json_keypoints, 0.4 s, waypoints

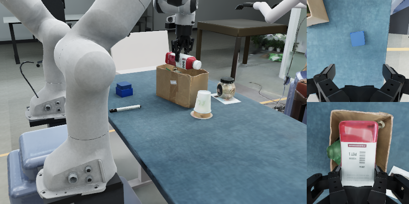R 556 169 208, -3 2 -100, 96 29 -2, 50. L 319 370 297, 0 0 -100, -100 -1 0, 85. Camera -143 -932 518, 41 83 -38, 90 -44 1
{"right": {"points": [559.8, 167.3, 328.0, 522.7, 159.0, 209.0, 589.7, 179.4, 207.3]}, "left": {"points": [318.5, 369.6, 417.1, 266.5, 369.2, 296.9, 371.4, 369.9, 297.2]}}

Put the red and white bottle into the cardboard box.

{"right": {"points": [572.4, 175.6, 305.9, 557.0, 171.2, 186.0, 585.8, 180.2, 185.8]}, "left": {"points": [318.3, 369.8, 417.2, 266.3, 369.4, 297.0, 371.2, 370.1, 297.4]}}
